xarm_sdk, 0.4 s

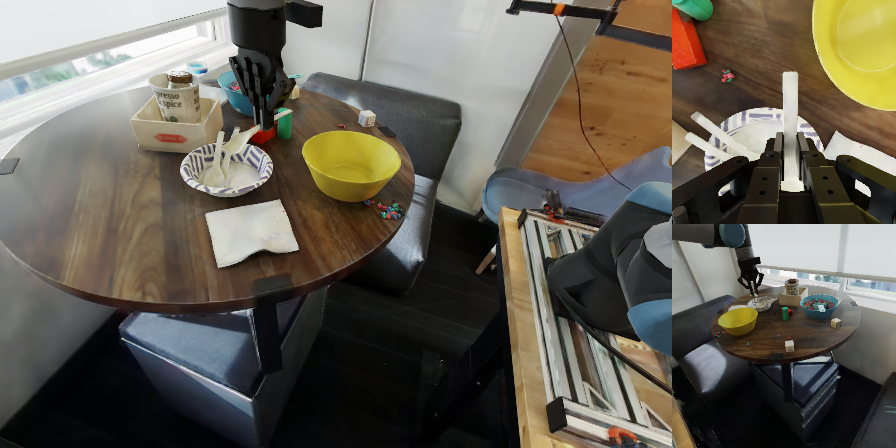R 630 59 121, -1 -3 -100, -92 40 0, 9. Camera 379 510 357, 17 -73 -67, -94 -32 11
arm.set_servo_cartesian([630.4, 59.3, 121.3, -179.8, -1.6, -113.6])
arm.set_gripper_position(94)

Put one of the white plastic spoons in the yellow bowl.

arm.set_servo_cartesian([496.7, -8.3, 136.4, -179.5, -13.3, -101.3])
arm.set_gripper_position(3)
